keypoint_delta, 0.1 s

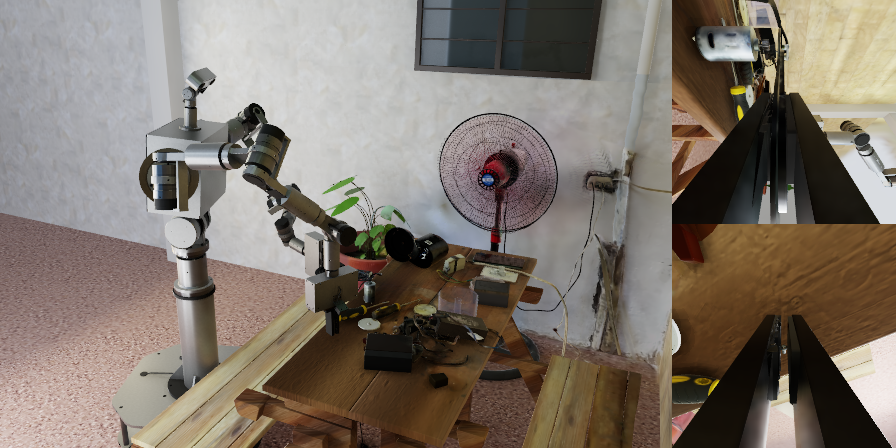R -9 831 1444, 1 100 0, -80 1 -60, 5. L 9 780 1730, 59 0 -81, 0 -100 0, 6. Camera 875, 0 34 94, 100 0 0

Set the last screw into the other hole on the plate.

R500498500492500501507500499 L500500500500506500500494500
